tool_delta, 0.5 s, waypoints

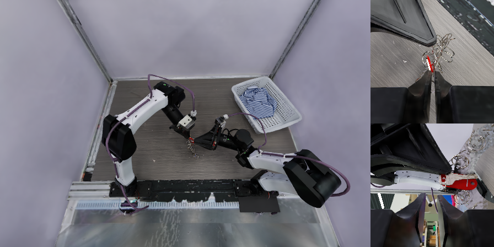R 36 661 290, -95 -2 31, -2 100 2, 17. L -5 670 313, 58 58 -56, -69 0 -72, 6. Camera 856, -2 87 49, 100 3 0

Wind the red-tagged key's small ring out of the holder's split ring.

R508511497496533501501 L502502498501501500494
